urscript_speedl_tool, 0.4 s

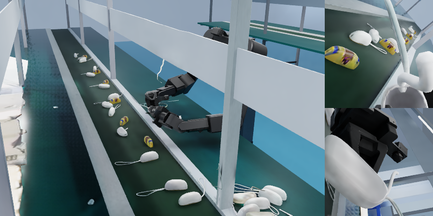R -50 650 1837, 15 -8 -99, -17 -98 6, 57. L -60 662 1733, -66 2 76, 51 -72 46, 2. Camera 808, 0 34 94, 100 0 0

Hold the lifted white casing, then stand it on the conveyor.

speedl(in_tool([0.004, -0.002, 0.024, 0.20, 0.28, -0.30]), a=5) # right
rq_move(107) # right
speedl(in_tool([-0.007, 0.000, 0.002, 0.00, -0.03, -1.46]), a=5) # left
rq_move(255) # left
